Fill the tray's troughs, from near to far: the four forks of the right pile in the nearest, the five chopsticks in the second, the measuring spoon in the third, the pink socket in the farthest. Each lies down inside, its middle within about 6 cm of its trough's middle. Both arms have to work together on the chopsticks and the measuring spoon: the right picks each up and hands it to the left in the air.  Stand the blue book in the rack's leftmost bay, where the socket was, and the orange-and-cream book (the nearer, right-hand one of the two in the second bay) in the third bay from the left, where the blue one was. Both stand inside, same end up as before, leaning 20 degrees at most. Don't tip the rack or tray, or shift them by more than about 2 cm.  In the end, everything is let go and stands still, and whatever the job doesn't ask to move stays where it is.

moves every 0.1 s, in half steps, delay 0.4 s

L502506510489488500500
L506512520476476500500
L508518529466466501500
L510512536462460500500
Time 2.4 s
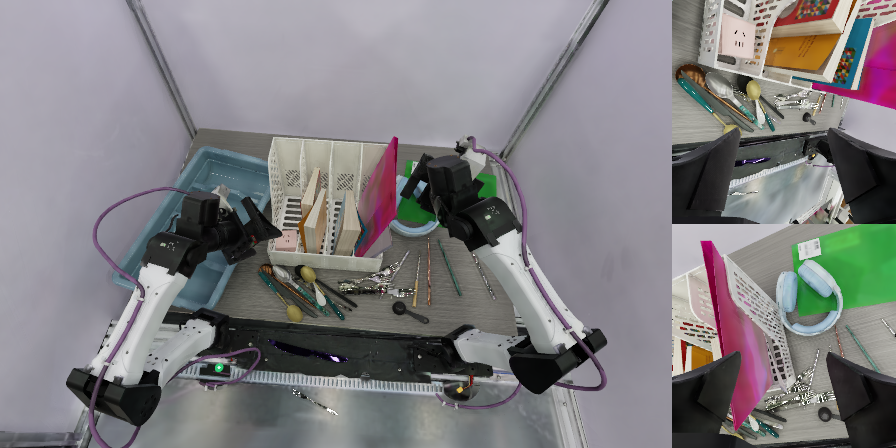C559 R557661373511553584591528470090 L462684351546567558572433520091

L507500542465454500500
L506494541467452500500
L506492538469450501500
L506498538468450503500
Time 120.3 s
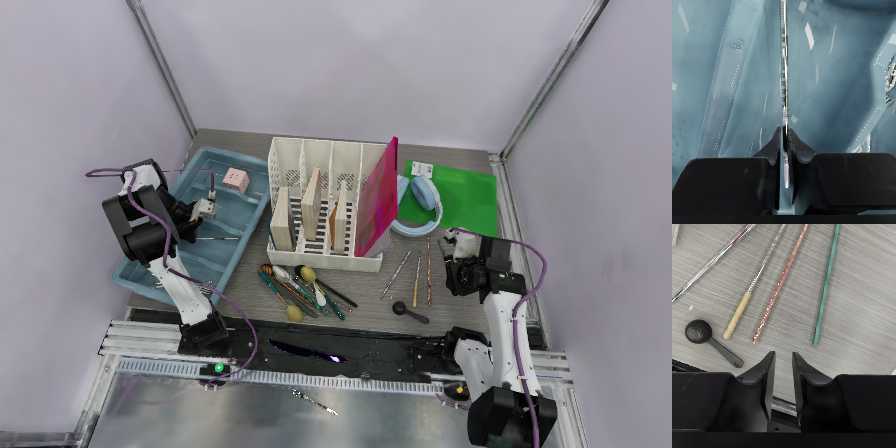C559 R584719339485585551596500528019 L402731374547587484508478403005

R527512574500504489500 L498512490494504500511
R521510569500504489500 L502506480490504499500
R518504555502504489500 L505504477489504498500
R517504540504504490500 L505502474487504496500
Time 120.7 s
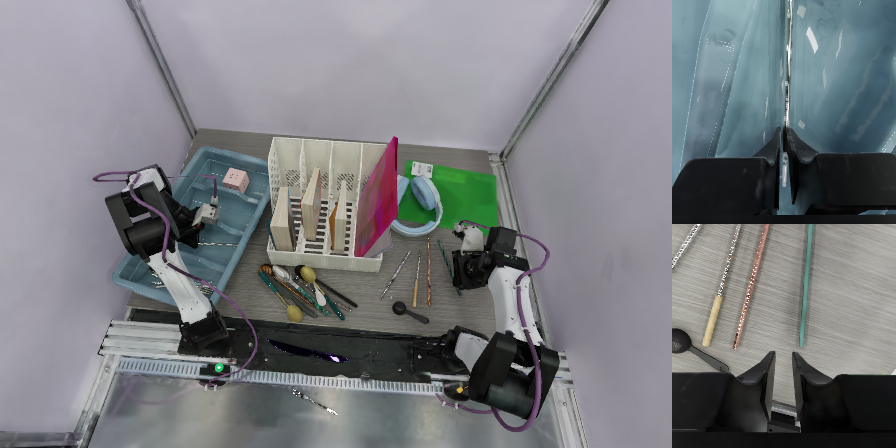C559 R590726344486590541598505521019 L401736375546587482506477403016

R517506532505504491500 L506502476487504496500
R515508525505504491500 L508500477490504496500
R512512519504504493500 L505496483493502496500
R510514515501502493500 L505494488
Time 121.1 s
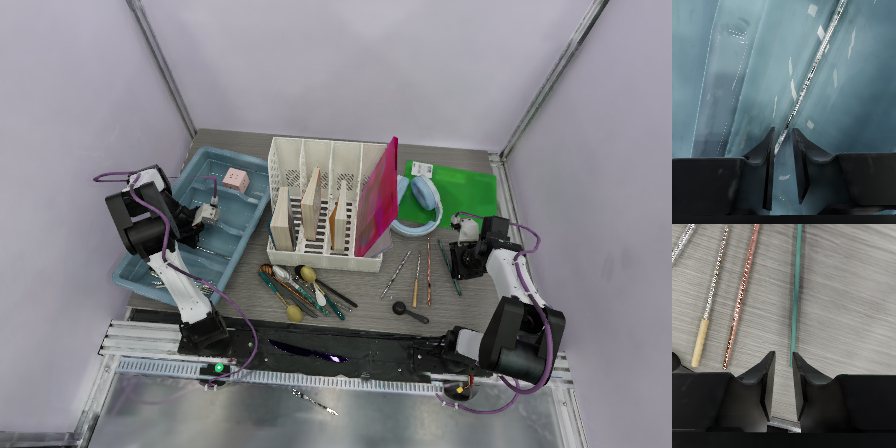C559 R591730351488592538598504521019 L400737375546587482506477403017

R507520510500502494500 L504496493
R507524504497502494500 L503498497
R507520501497502494500
R507514501497502494500
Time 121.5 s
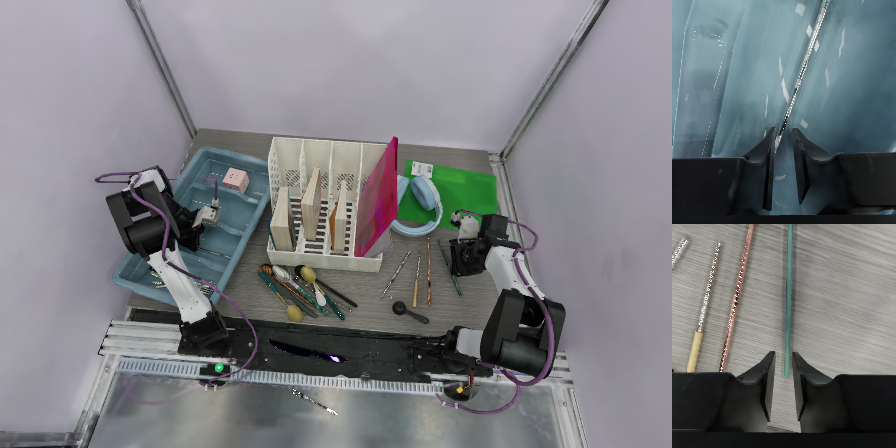C559 R592731354489590541598502520019 L401737373547586478505473404017

R507508501500502494500
R507506498498502496500
R506506497497502494500
R506504497497502494500
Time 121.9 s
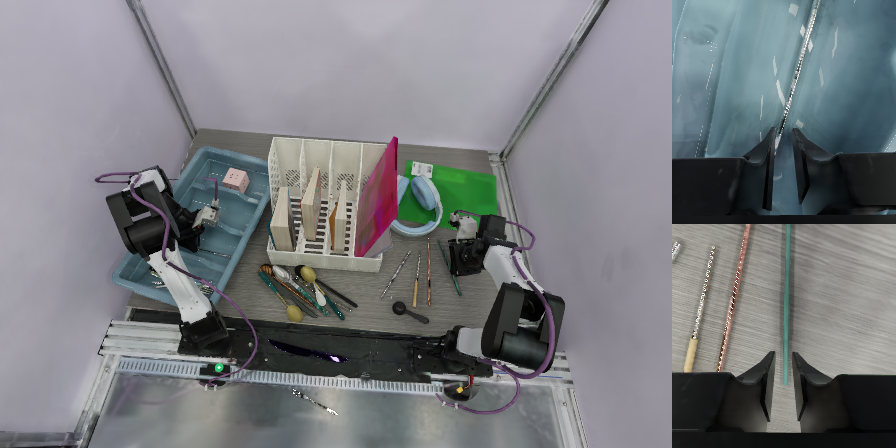C559 R592734355489591541598503520019 L401737372547585477504472404017

R506504497
R503504497
R503504497
hold
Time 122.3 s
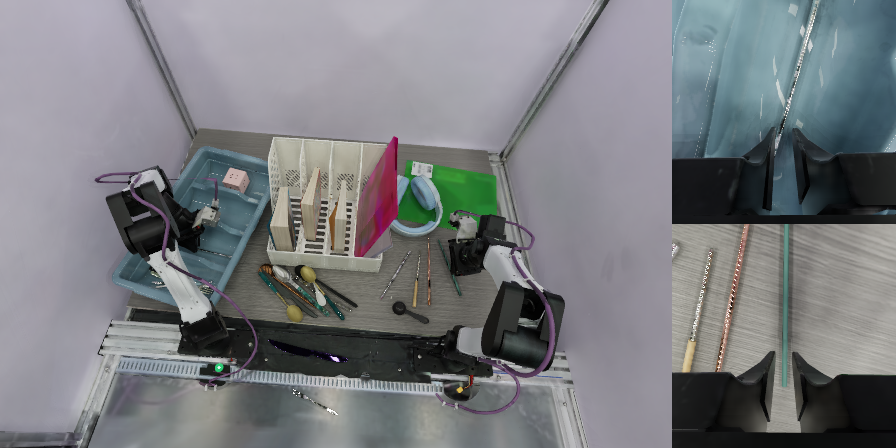C559 R592734355490591541598502520019 L401737372547585477504472404017

hold
hold
hold
hold
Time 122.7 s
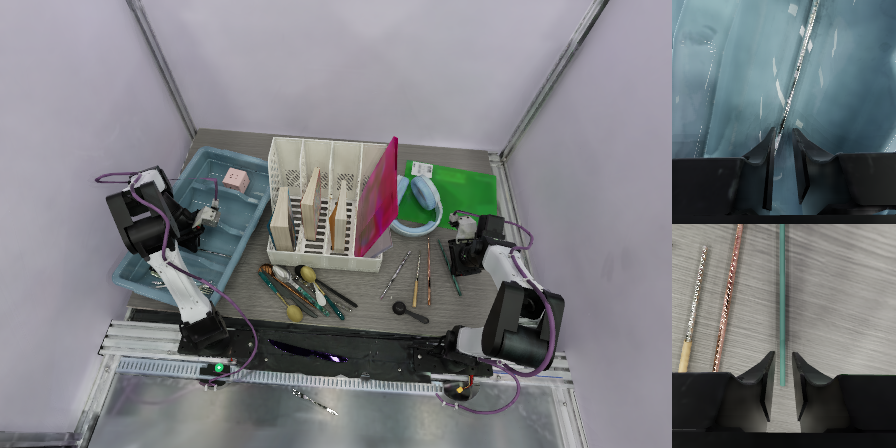C559 R592734355492591540598500520019 L401737372547585477504472404017

R496506496
R495514490
R495522490
R498522496
R500512506
R502512510
R503512508
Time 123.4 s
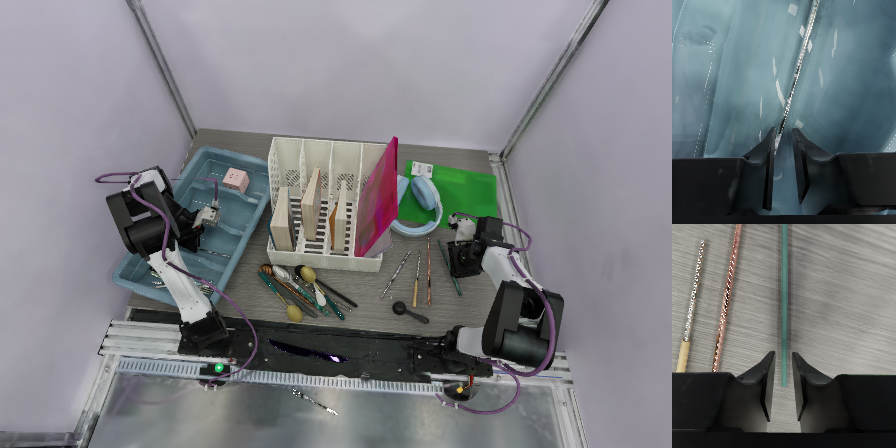C559 R592737353492592538598501520019 L401737372547585477504472404017

R500512506
R502512504
R502510504
R502510504
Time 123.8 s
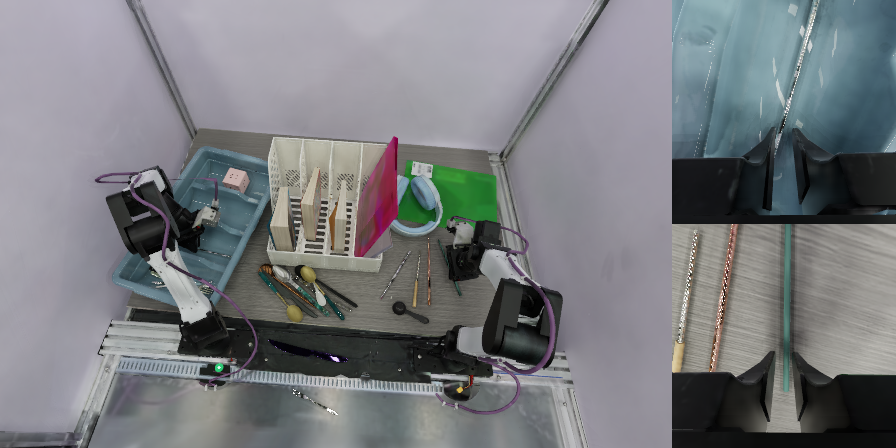C559 R592739353492592539598501520019 L401737372547585477504472404017

R502510504 L497496503
R502510504 L497496503
R501510501 L497496503
R500510500 L497496503
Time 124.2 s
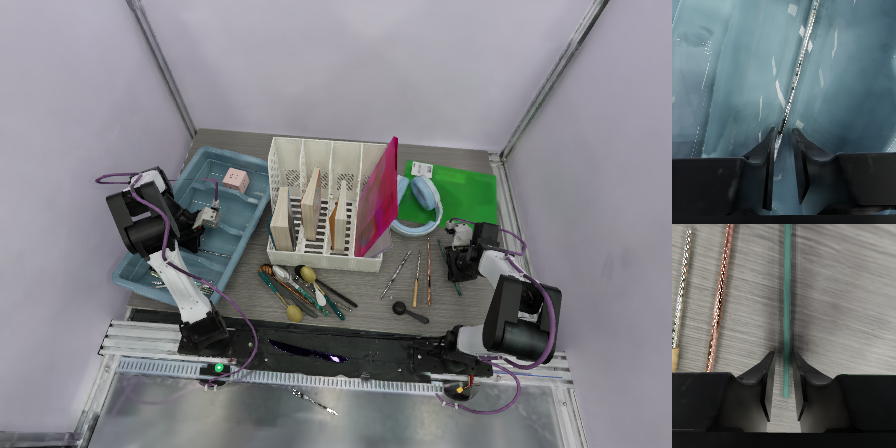C559 R592741353492592539598501520019 L402738372547585477504472404017

R500510497 L497496503
R500510497 L497496503
R500510497 L497496503
R500510497 L497496503
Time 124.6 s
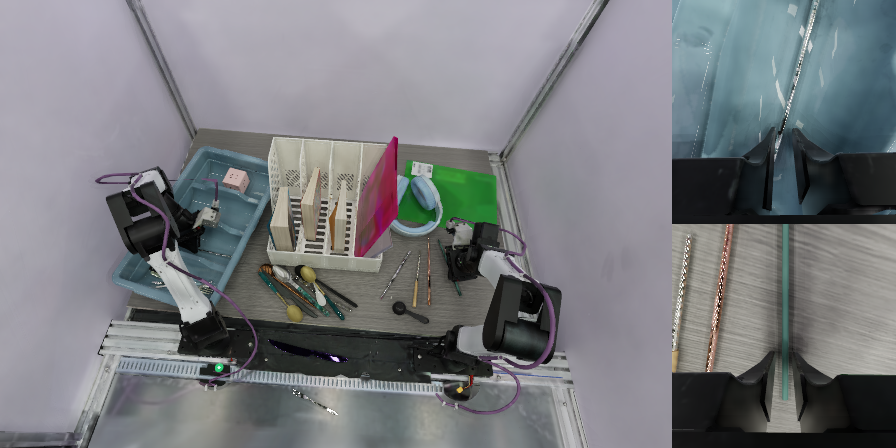C559 R592741354492591540598500519019 L402738372547585477504472404017

R500510497 L497496503
R500510497 L497496503
R498510496 L497496503
R498510496 L497496503
R500510494 L497496503
R500510494
R500510494
R498510493
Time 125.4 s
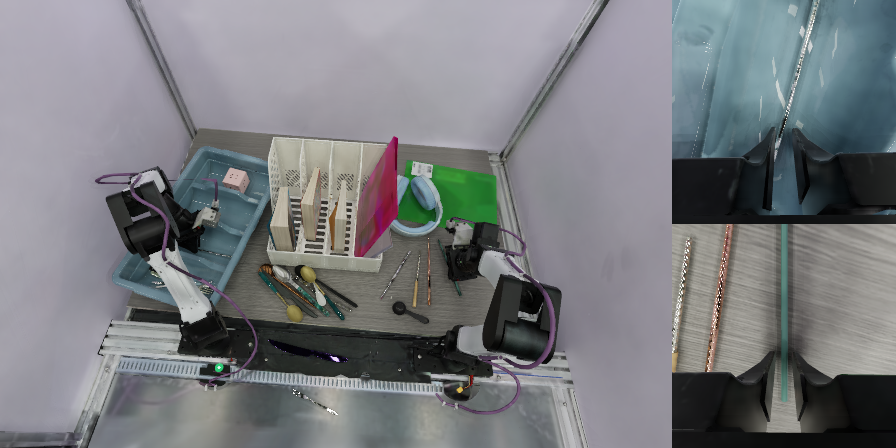C559 R592741354492591541598500519019 L401737372547585477504472404017

R498510493
R498510493
R498510493497500500480
R498510493499500501480
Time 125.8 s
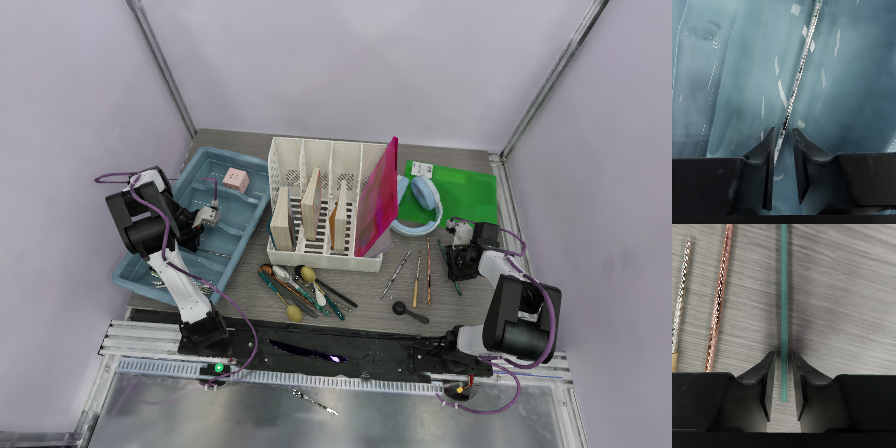C559 R592741354492591541598500519019 L401737372547585478505473404017

R497510492497498503487
R494510489496498504495
R494510489496498504495
R494510489496498504495
R493488493496498504495 L500474500504498501500
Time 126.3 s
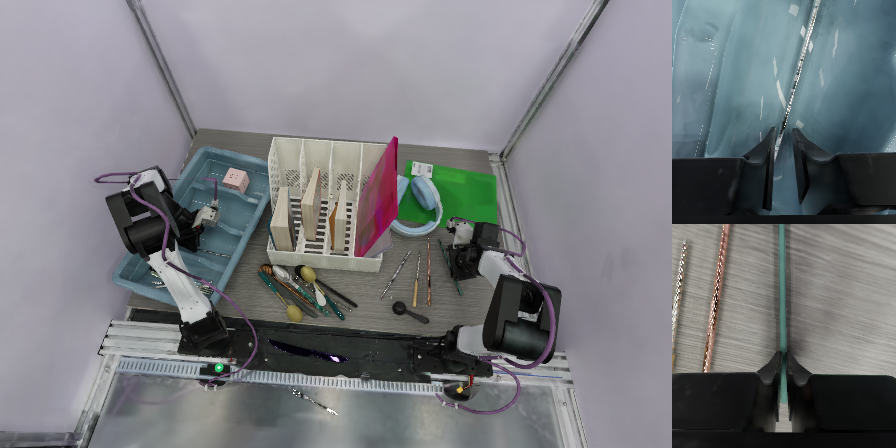C559 R593741355493590542598498519006 L401737372547585478505472404017

R493468496496498504495 L501448501510496501500
R484432494494496503495 L501412501519492504500
R476398491496494504495 L502384504527488503500
R461390477499490504495 L514386505528490502500
R452402458500488503495 L527402503528492499500
R441426432495486506495 L538422503525494496500
R455452439490490505495 L534456502515496495500
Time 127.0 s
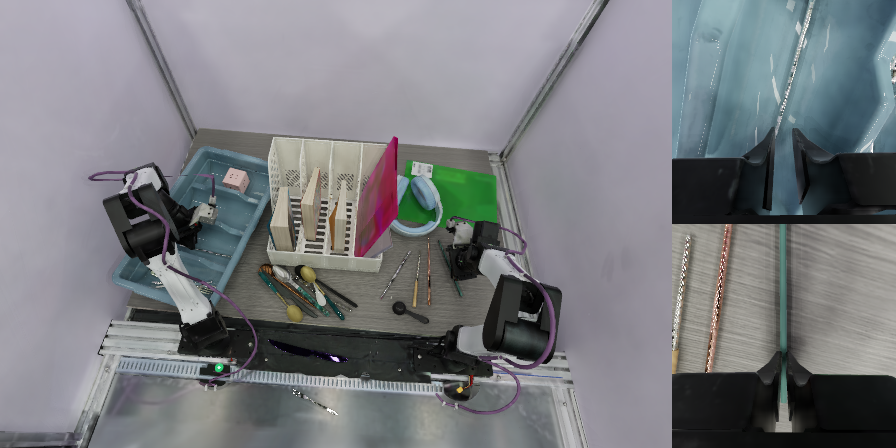C559 R591737354492592538598500521006 L401728373546588485507480402017

R457460438490490505495 L550472502512500492500
R454462435493488505495 L564482502512506492500
R443454429496486504495 L581482504514510491500
R457458441497490503495 L567488504512508492500
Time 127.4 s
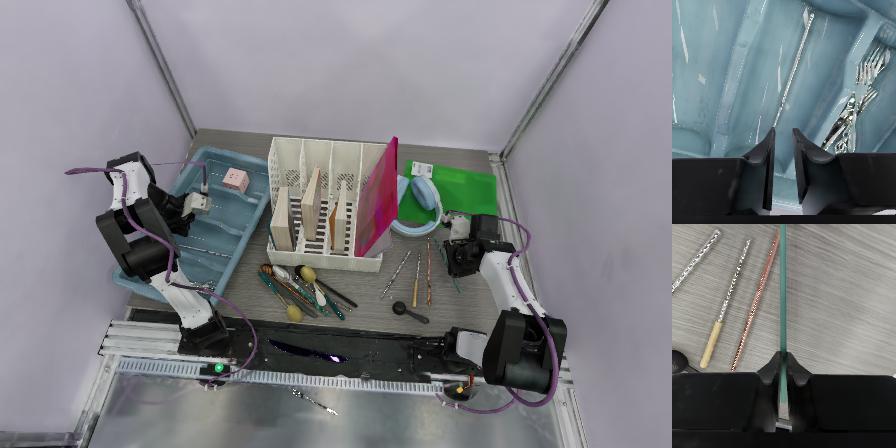C559 R584726349488591540596500528006 L403711374544590502511497401017

R459464435494492503495 L565488506515508492500
R459470429490492502495 L568496503515510492500
R449464423490488502495 L579498500517514491500
R462466438496492502495 L567500504515512492500
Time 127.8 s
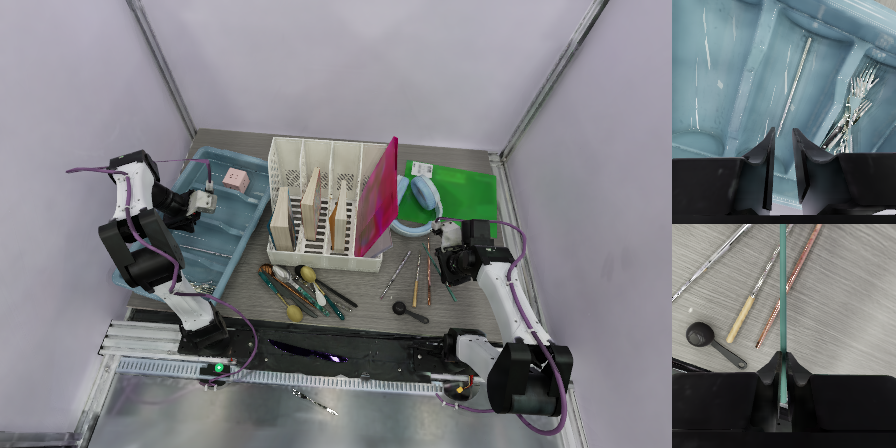C559 R576721341483591538593502537006 L411706373546589506506503400017

R462464441496496502495 L564498502517512491506
R461460442496496502495 L563500493515512490506
R448454435496492502495 L573500486517514488505
R461456453 L562500492515512490500
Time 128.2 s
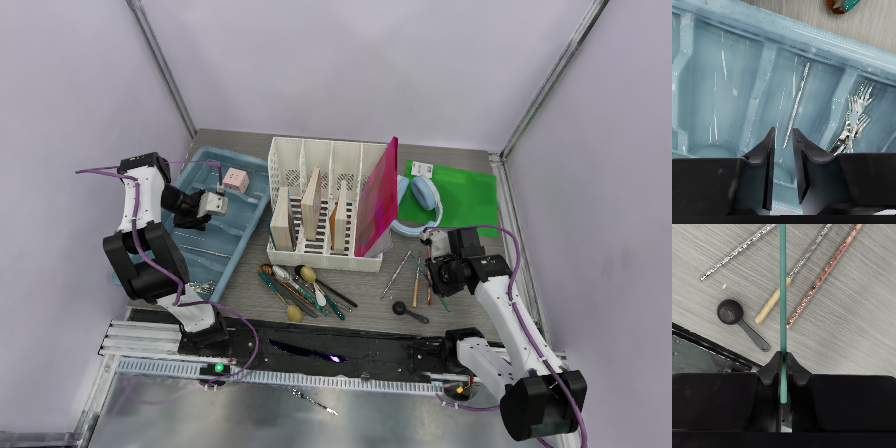C559 R568718332478592533589505546006 L421702372549587509499511401017

R460454460499500504495 L560498491517514488500
R455456464496502504495 L560500491517514488500
R438450461497494506495 L571502482517518488500
R449456472500498506495 L560502488515516490500
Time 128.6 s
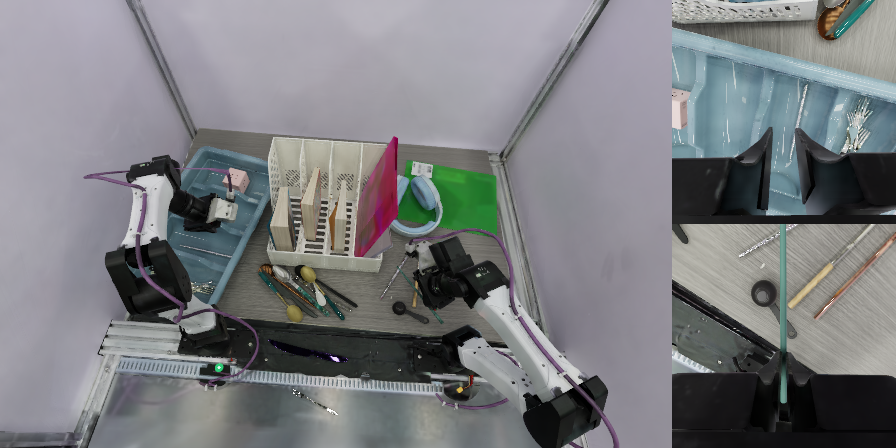C559 R559715323474593527583507555006 L429699368552585512492518402022

R448458485499502504495 L558498488515516490505
R442458492497502506495 L558498488514516488505
R423450494499496510495 L567500480514520488500
R439456498500496508495 L557502485512516490500
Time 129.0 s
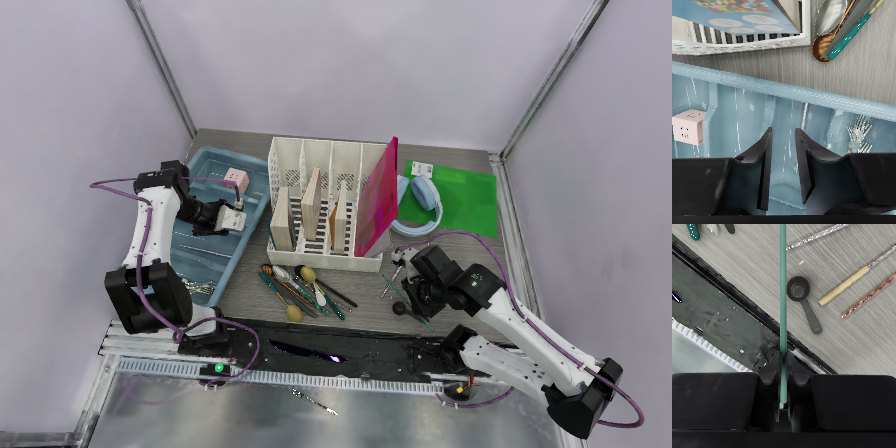C559 R550711316470593523578510562006 L438697364556582514485527405022

R434458510502496513495 L555498482514516488500
R427454517502496515495 L555498482514516488500
R409448522502490518495 L564498475514520488500
R421454517502490518495 L555500482510516490500
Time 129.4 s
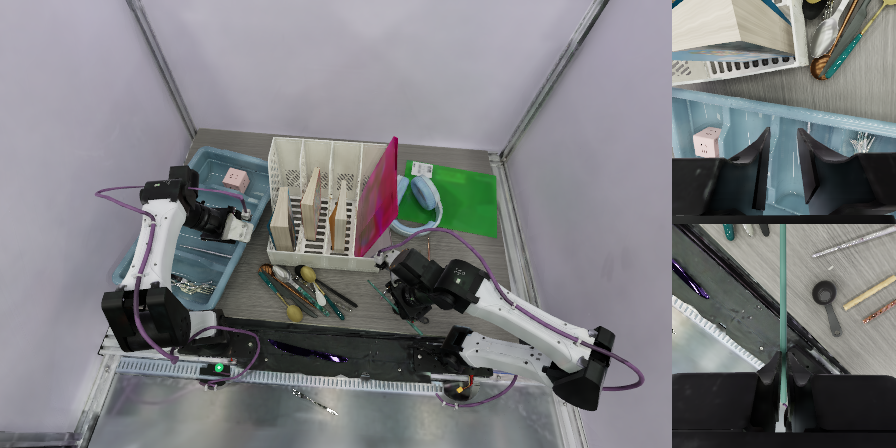C559 R541709313471594517576512564006 L445694360559579515477534409027

R420454521501490520495 L553498481511514488500
R419452523498488520495 L552498480510514490500
R405448529498486520495 L560498471512518490500
R420456524499486518495 L550498481510516490500
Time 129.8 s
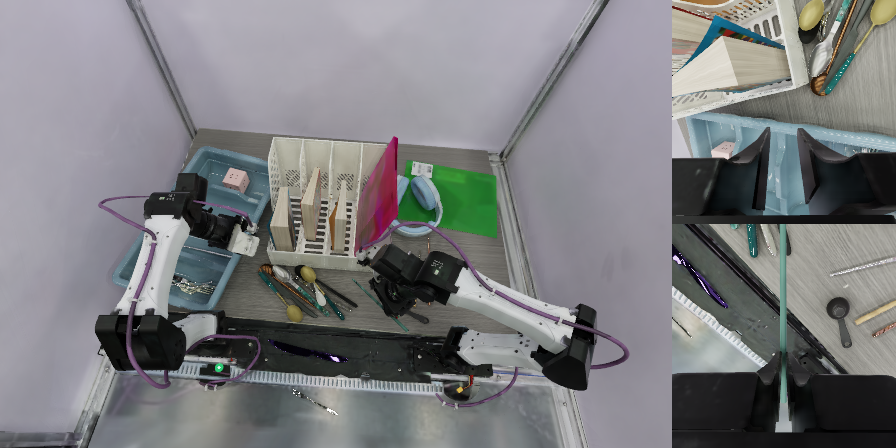C559 R531707316469594515574514566006 L452691354563576515470542414027

R423456524499484518495 L543500480510514490506
R422452523498482520495 L540502477508516488506
R405446529499480521495 L547502467511520488500
R424454523499484518495 L542502476510516490500
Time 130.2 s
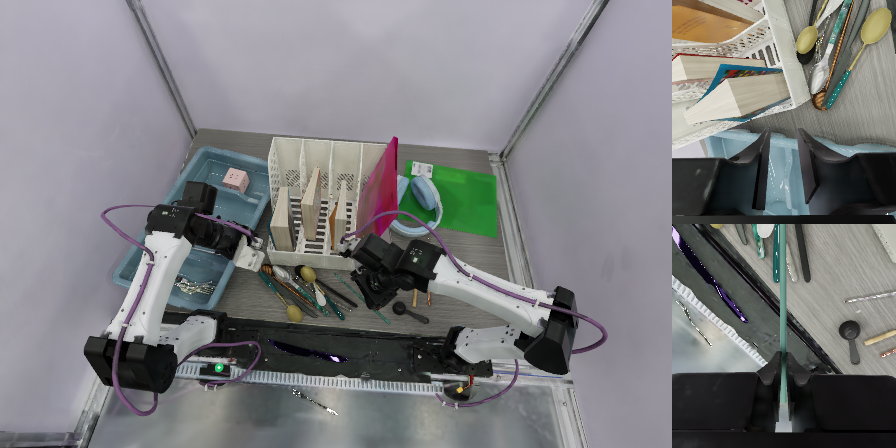C559 R520704320465593511571519567006 L459688348567573514463549421027

R427456523499482518495 L537502477508514488500
R430454520499482518495 L532506483505512488500
R424450523499482518495 L532508483504514490500
R431454521498484517495 L531506485504514490500
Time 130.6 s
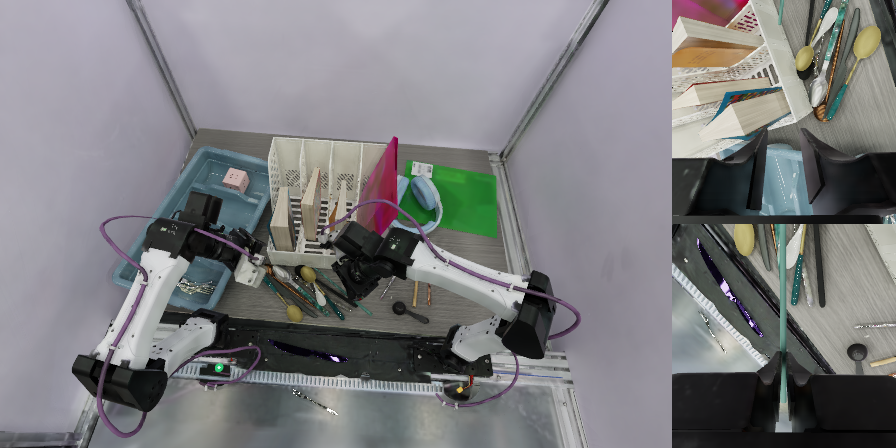C559 R509702324460591507567524571006 L463686341570570513458555428033

R457460512501486514495 L525506496502510491500
R465460508501488514495 L521510506500506494500
R469460507502488513495 L519514515
R465458511501488514495 L518514516
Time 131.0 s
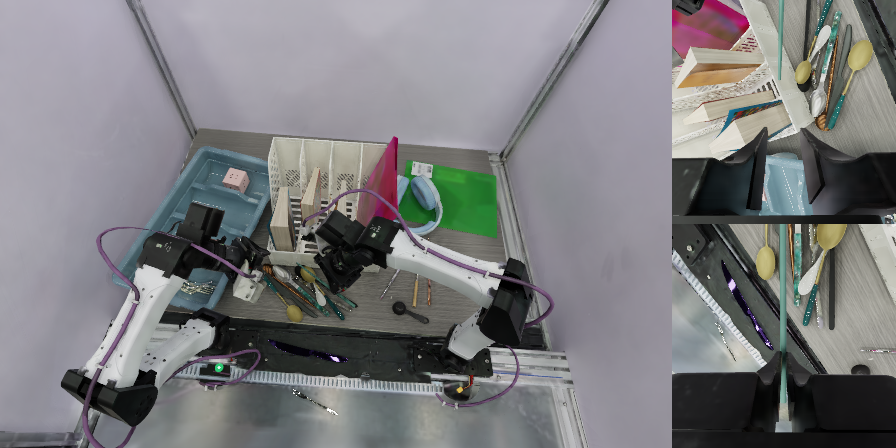C559 R499700327456590503562528573006 L466685336573567511456559433033

R469464510500490511495 L516514518
R475466507499490510495 L516514518
R479466505499490510495 L515512516
R479462505499490510495 L513504515
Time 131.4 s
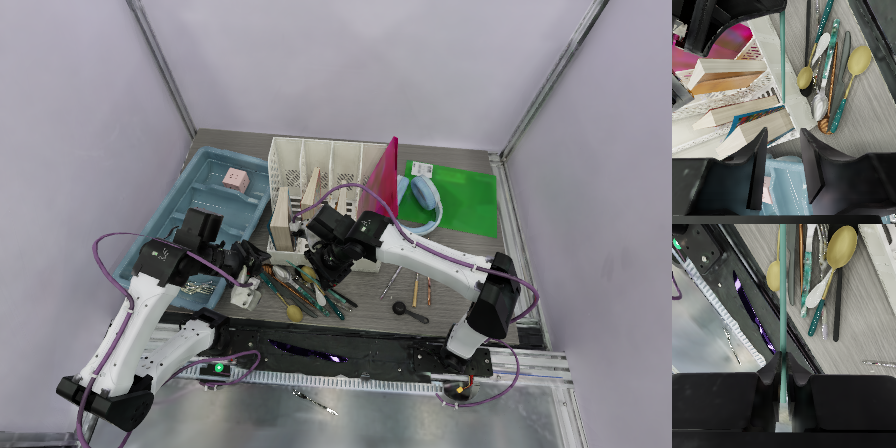C559 R494699328453589501559530575006 L466684334574566511455561435033

R480464504500490508495 L509496511
R485466502500492508495 L505494507
R492468500502492507495 L501496501
R497470500500494506495
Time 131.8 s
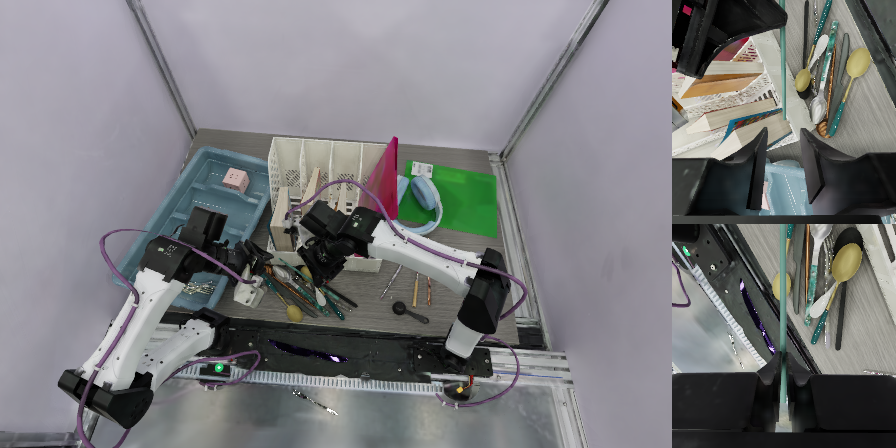C559 R491698329452588499557532576006 L467686336574566509455559433033

R499468499502494507495
R499470499502494507495
R499470499502494507495
R500472500502494507495
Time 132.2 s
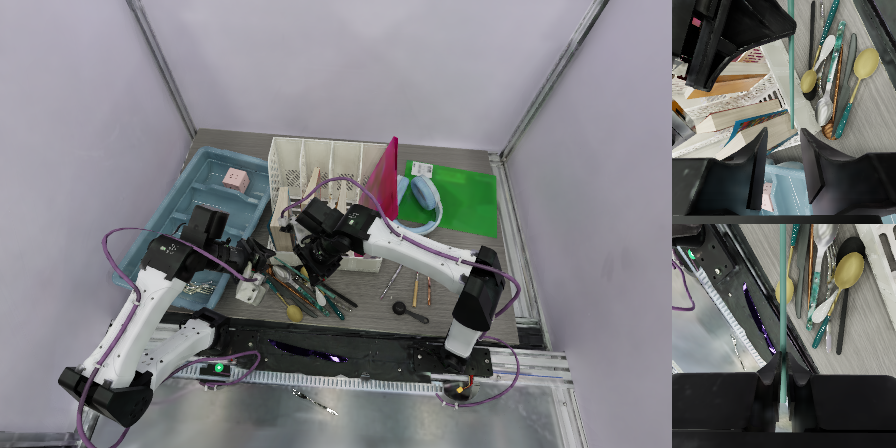C559 R489698330452588498556532576006 L468686337575565510456561434033

R500476500500496506495
R503486497
R503492497
R503494500
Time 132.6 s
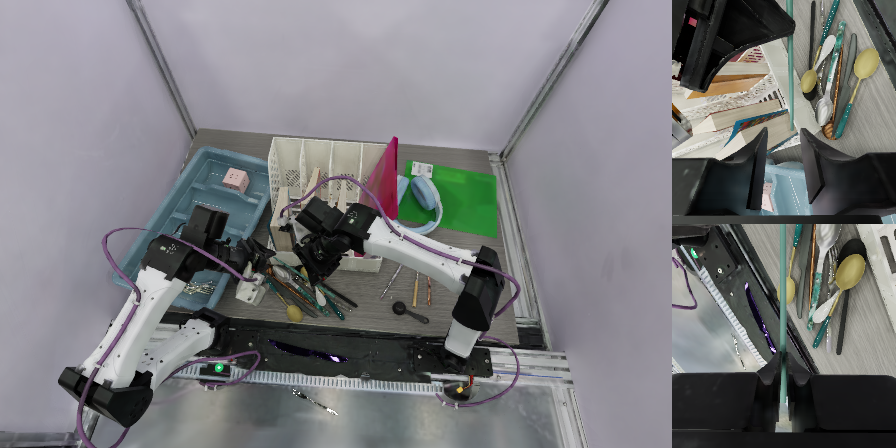C559 R488696330450587498554533578006 L468686337575565510456561434033

R501494501
R501494501
R501494501
R500494503
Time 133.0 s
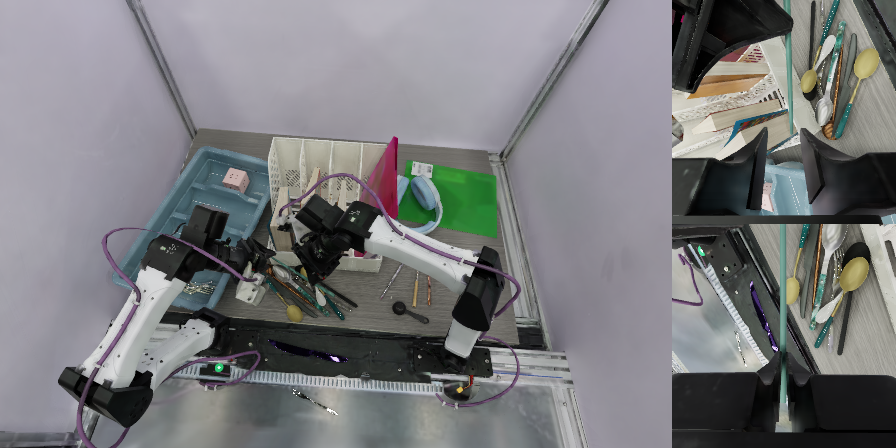C559 R488695329450586496552534578006 L468686337575565510456561434033

R501494501
R500496503
hold
hold
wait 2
